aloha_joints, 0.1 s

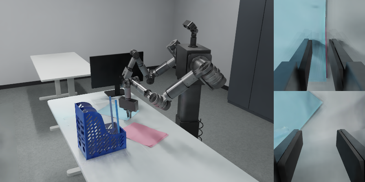R joints 140 -76 -96 -102 22 124 8, 514 -326 179, 43 5 -90, 10 -100 -1, 31. L joints -135 -107 159 -63 -42 89 59, 474 -12 23, -6 -14 -99, -80 60 -4, 15. Camera 615 1835 913, -10 -93 -34, -99 11 0
[-2.351, -1.860, 2.769, -1.097, -0.728, 1.550, 1.030, 0.19, 2.443, -1.323, -1.674, -1.788, 0.390, 2.167, 0.132, 0.38]

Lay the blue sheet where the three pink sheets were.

[-2.351, -1.860, 2.769, -1.097, -0.727, 1.550, 1.030, 0.17, 2.443, -1.323, -1.674, -1.788, 0.390, 2.167, 0.132, 0.39]
